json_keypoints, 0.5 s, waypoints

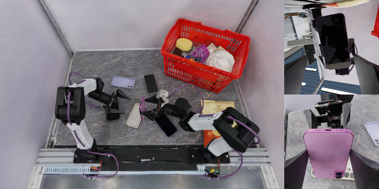R 219 30 172, 28 96 3, 96 -28 -7, 72. L 242 133 129, -23 -85 -47, 94 -32 11, 81. Camera -155 11 968, 49 3 -87, 1 -100 -3
{"right": {"points": [185.1, -85.4, 168.7, 175.1, 42.5, 175.4, 262.8, 16.9, 169.0]}, "left": {"points": [270.2, 234.7, 186.1, 289.8, 116.5, 134.9, 194.5, 148.9, 123.9]}}

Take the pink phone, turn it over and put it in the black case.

{"right": {"points": [187.1, -80.9, 184.6, 180.4, 44.6, 199.2, 257.5, 23.2, 198.6]}, "left": {"points": [263.5, 204.1, 194.0, 285.4, 83.3, 150.0, 186.4, 109.3, 148.4]}}
